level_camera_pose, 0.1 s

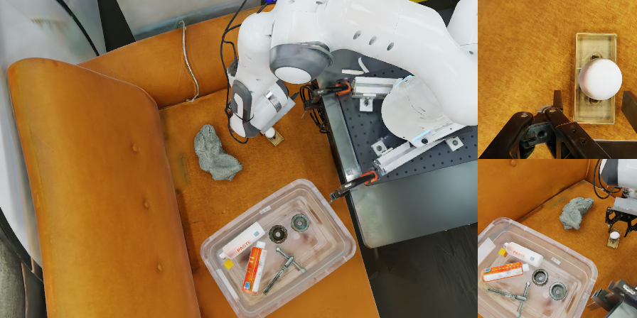R 101 1471 421, 28 94 -22, -74 6 -67, 58. Camera 1499, 0 98 21, 100 0 0
R525868355528594478426506433058

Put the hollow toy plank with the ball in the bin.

R525868355526594477426504433019
